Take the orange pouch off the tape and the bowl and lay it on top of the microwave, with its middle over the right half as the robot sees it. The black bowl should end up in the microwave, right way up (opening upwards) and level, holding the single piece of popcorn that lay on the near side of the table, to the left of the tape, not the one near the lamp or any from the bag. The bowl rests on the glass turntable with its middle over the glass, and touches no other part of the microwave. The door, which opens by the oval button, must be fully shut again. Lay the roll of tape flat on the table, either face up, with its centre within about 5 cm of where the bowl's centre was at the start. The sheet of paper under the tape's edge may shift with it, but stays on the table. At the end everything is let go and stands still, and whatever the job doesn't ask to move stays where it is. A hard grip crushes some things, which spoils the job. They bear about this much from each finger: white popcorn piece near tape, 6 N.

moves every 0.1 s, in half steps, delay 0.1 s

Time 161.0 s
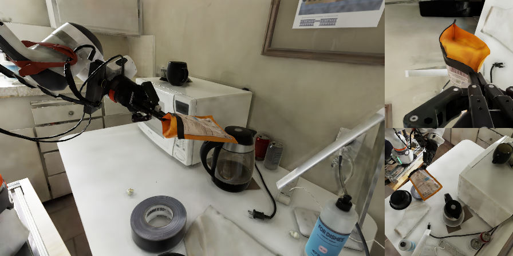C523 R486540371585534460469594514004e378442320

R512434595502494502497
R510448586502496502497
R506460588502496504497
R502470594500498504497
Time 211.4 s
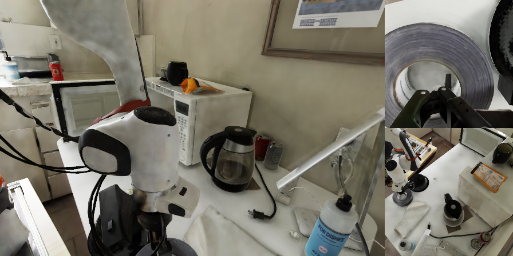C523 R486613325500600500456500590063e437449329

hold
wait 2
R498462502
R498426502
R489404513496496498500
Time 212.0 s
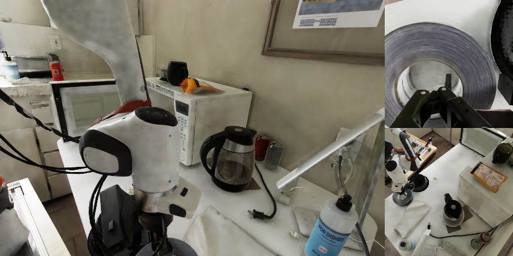C523 R487612325500600499456501590063e435448328

R476392530495494492500
R446414556487490487460e364454411
R421438574481486479460e381466432
R408460584472484476461e401476459
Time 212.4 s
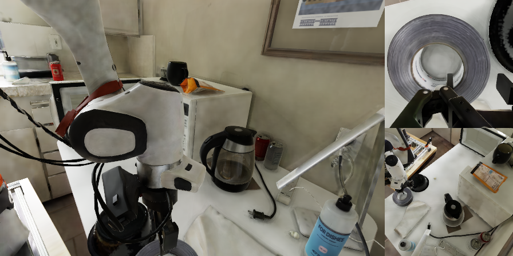C523 R489602325502600494454506589059e425443323

R404474587466482470471e419482483
R422482563472486476482
R428484559470484472492
R429486553466484470500
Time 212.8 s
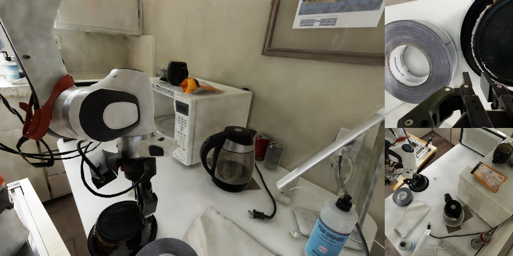C523 R477599338513597481449523583020e415441320

R448488536474488476500
R445488540472486474500
R439490540470482472500
R448492532476484478500
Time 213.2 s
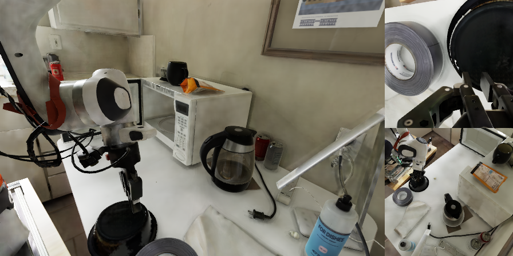C523 R469599345525592468448540575020e412440324

R440496534474482476500
R436500532470482474500
R445502524475486480500
R436508528473486480500
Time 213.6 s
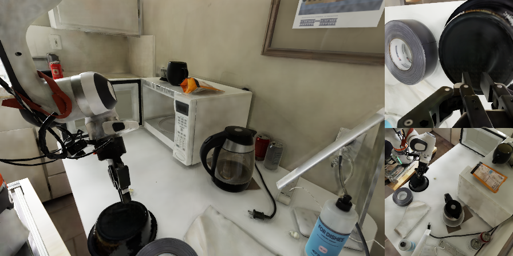C523 R460598351538583460448555565020e409440329

R442510528473488480500
R446510528473488480500
R459510523481490485500
R465510518483492487500
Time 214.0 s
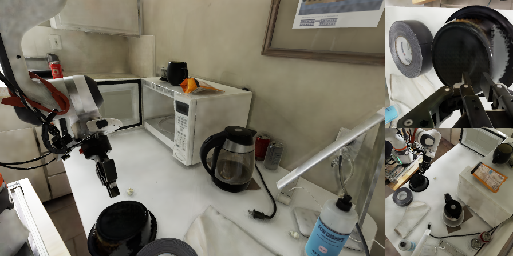C523 R452598356548574453450567555020e410442337

R473508512483494489500
R475504512483494489500
R475504512485494489500
R479504509487496489500
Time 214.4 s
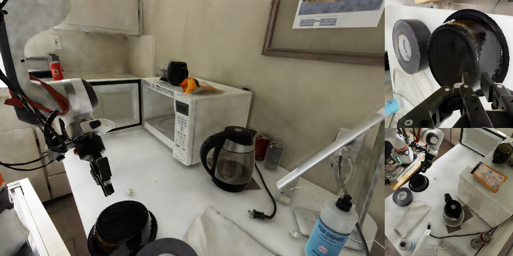C523 R447600358552569450451572549020e412444344

R480502507487496491500
R482502505487496491500
R484500505489496491500
R486500505489496491500
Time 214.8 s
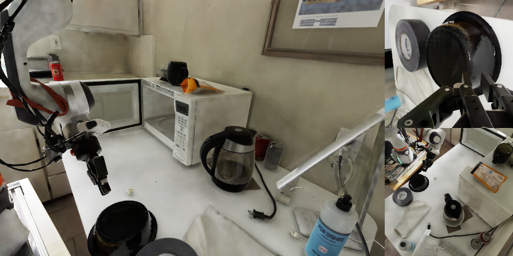C523 R444600360555566448452575545020e413446349

R490498501491496493500
R496496498493498492500
R500494496496498494500
R502494496496498494500
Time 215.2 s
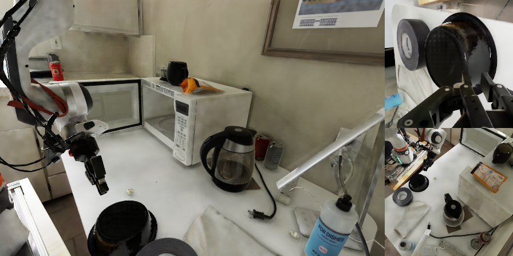C523 R442601361556564447453577543020e413447352

R502492496498498494500
R502492496498498494500
R500494496
R500496498
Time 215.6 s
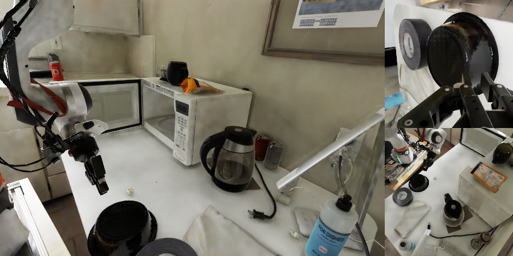C523 R443601361557562447454578542020e413448353

hold
hold
hold
hold
